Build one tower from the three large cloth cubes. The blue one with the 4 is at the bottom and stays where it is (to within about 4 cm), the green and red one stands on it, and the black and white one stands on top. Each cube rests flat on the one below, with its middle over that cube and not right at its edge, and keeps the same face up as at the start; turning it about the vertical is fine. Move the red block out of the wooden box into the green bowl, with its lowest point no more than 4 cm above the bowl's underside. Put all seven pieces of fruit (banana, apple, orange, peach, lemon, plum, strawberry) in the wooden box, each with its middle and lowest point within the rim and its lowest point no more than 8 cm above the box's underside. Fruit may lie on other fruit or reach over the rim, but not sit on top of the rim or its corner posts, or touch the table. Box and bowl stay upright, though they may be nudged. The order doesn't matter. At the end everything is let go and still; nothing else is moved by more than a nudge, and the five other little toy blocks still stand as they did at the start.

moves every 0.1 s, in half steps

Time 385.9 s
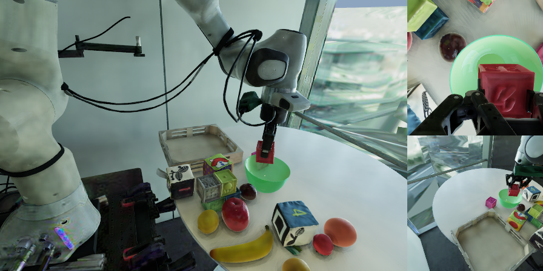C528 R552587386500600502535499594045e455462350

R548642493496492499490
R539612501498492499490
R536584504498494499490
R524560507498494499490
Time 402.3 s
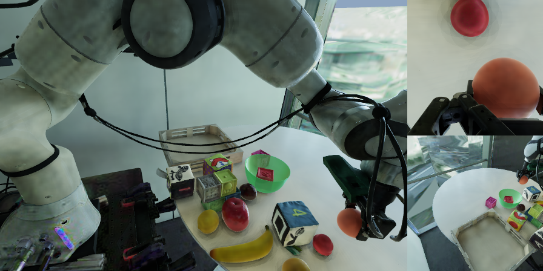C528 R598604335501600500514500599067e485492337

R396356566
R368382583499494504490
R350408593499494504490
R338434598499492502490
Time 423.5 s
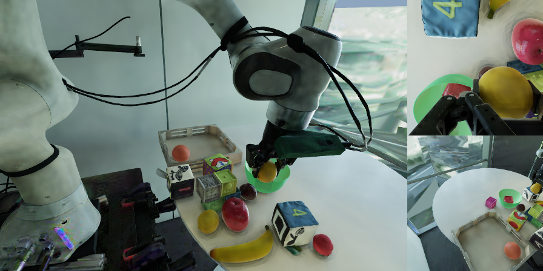C528 R541583360495599513401497483055e444455340

R456488661486504491490
R457488666487504491490
R459490672487504491490
R461492674489504490490
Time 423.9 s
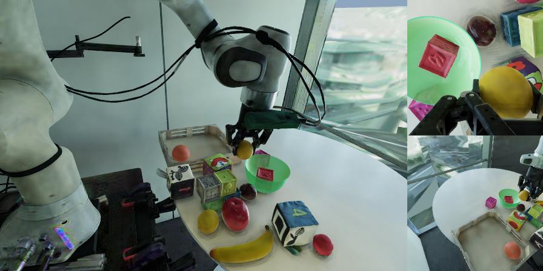C528 R531583385494599509401496483055e440454346

R463494673489504488490
R465498673489504488490
R469502674491504490490
R475508679494504491490
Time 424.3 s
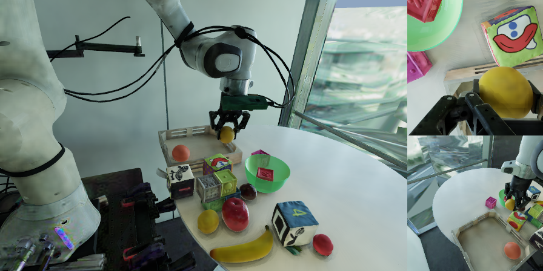C528 R520583410496600504401497483055e439455352

R480512686494504491490
R485526689496504493490
R484540691496504493490
R492572673497504495490
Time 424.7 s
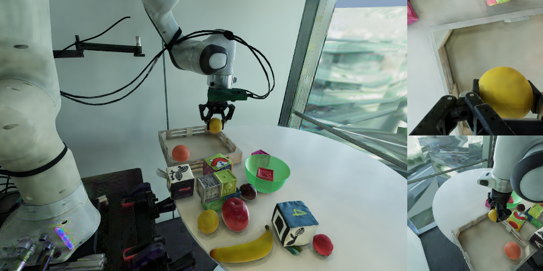C528 R512587434498600501401498483055e444459360

R500600654497504495490
R514612618499504496490
R526616591501504496490
R535598562503506493490
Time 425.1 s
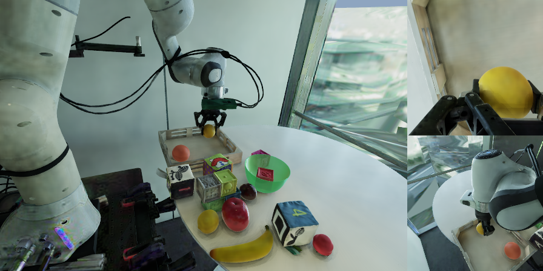C528 R508601447497600498402496483055e453467369

R538576547503506493490
R535552533504504491490
R530536524504504491490
R526518525504504491490
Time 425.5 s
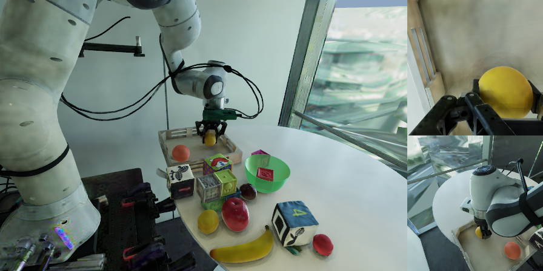C528 R510613447496600498401496484055e459473373

R524506525504502491490
R523498529504502491490
R521496530504502491490
R521496530504502491490
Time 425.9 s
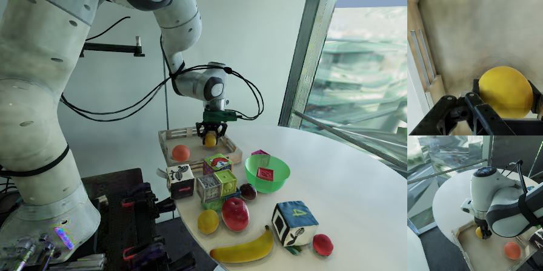C528 R510613447497600498401496484055e459473373

R521496530504502491490
R517498527503502493490
R513500520
R507502511
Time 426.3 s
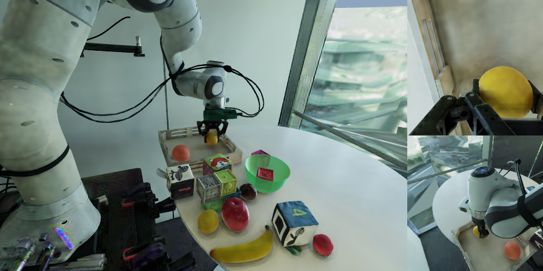C528 R512613451500600499401500484055e459474374

R505502505
hold
hold
hold
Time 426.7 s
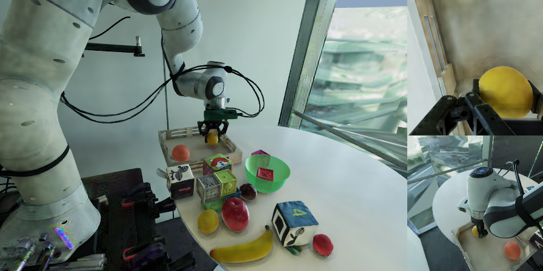C528 R513613451500600499401500485055e460475375

R499498496
R499498496
R499498496
R499498496
R499498496
R497498497
R497498497
R497498497500500500519
R497498497500500500519
R497498497500500500519
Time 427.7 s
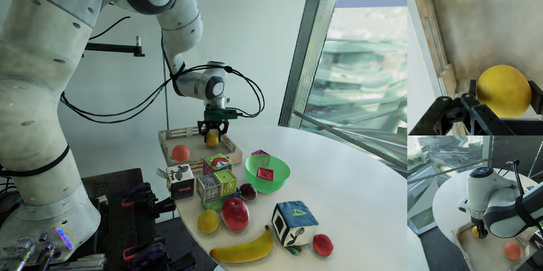C528 R513613451500600499401500485067e460475375

R497498497500500500512
R497498497
R497498497
R497498497
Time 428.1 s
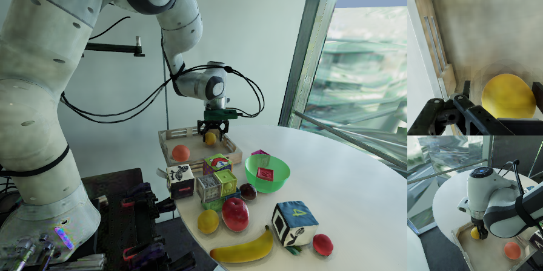C528 R513613451500600499401500485074e460475375

hold
hold
hold
hold
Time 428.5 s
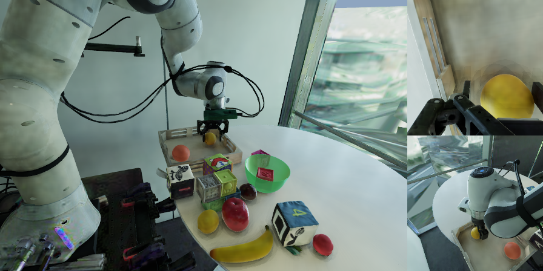C528 R512613451500600499401500485074e460474374

hold
R499478488
R498456474
R504436431500506502500
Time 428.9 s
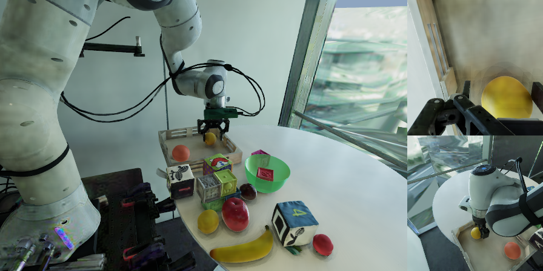C528 R513610449501600499401501486074e458472372

R508424395500510502500
R511428356499520506500
R508436334500530508500
R503446322500542510490
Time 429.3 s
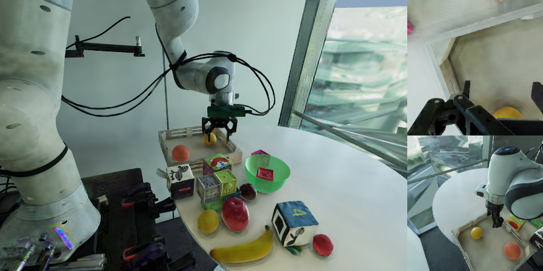C528 R518602432502600499400501495074e453464363

R501452321502548510490
R499452323503554512493
R501450325505560511500
R502446329505564511500
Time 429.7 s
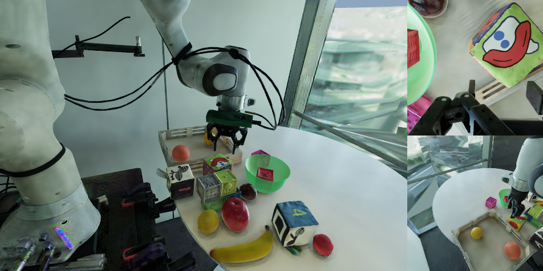C528 R521595400497600500404497528064e444457352

R503444333504566509500
R505442339506570509500
R506442342508572508500
R508446344511572510500
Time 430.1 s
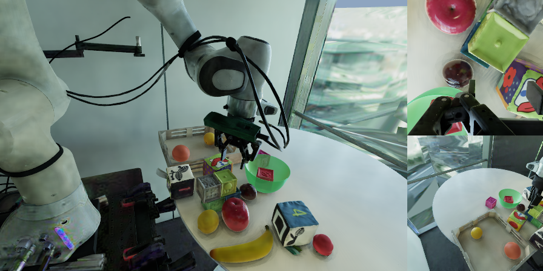C528 R524588373495600503420494559064e435453344

R510450343511572510500
R515472340510570508500
R519492339510570508500
R522532349512564507500
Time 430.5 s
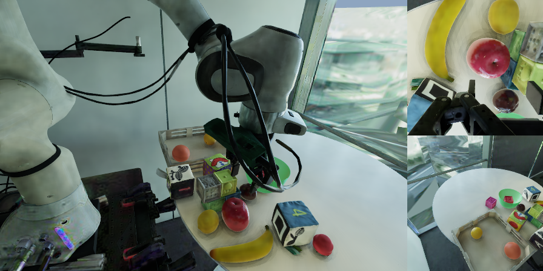C528 R527584345495600508446491583064e432451339

R524566359512560507500
R527594380512552505500
R534614393509544504500
R532604427507532503500
